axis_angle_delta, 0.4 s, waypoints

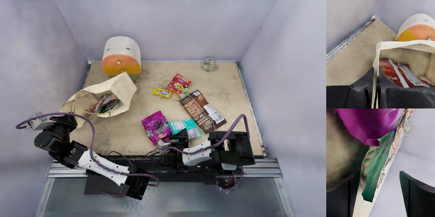R 170 -107 42, 92 0 -39, 39 5 92, 66. L 201 438 237, 93 37 -9, 36 -78 51, 5. Camera -108 12 857, 48 0 -88, 0 -100 0

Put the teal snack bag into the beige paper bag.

right position: 0.2 1.8 0.6; rotation: 0.56 -0.55 0.62 3.3; gripper: 5.3
left position: 0.0 0.0 0.0; gripper: 0.0
